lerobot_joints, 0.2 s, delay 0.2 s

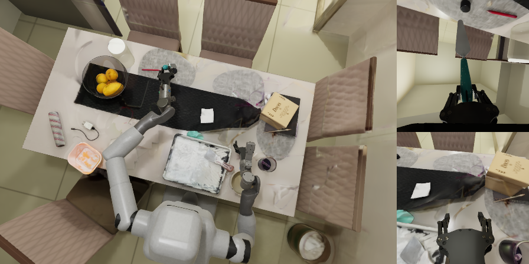R joints -7 21 -2 -124 28 61 -11, 468 -222 158, 80 12 -59, 16 -99 2, 72. L joints -74 34 79 -65 82 -1 -49, 751 296 284, 90 27 -33, -34 93 -17, 29. Camera 277 -4 1354, 16 4 -99, 24 -97 0
{"right_j1.pos": -7.1, "right_j2.pos": 20.6, "right_j3.pos": -2.4, "right_j4.pos": -124.1, "right_j5.pos": 28.5, "right_j6.pos": 61.0, "right_j7.pos": -11.0, "right_grip.pos": 100, "left_j1.pos": -73.6, "left_j2.pos": 33.9, "left_j3.pos": 78.7, "left_j4.pos": -65.3, "left_j5.pos": 82.1, "left_j6.pos": -1.2, "left_j7.pos": -48.9, "left_grip.pos": 40}

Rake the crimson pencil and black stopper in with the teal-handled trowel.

{"right_j1.pos": -7.1, "right_j2.pos": 20.6, "right_j3.pos": -2.4, "right_j4.pos": -124.1, "right_j5.pos": 28.5, "right_j6.pos": 61.0, "right_j7.pos": -11.0, "right_grip.pos": 100, "left_j1.pos": -74.6, "left_j2.pos": 31.0, "left_j3.pos": 84.0, "left_j4.pos": -59.9, "left_j5.pos": 89.0, "left_j6.pos": -2.2, "left_j7.pos": -43.9, "left_grip.pos": 0}
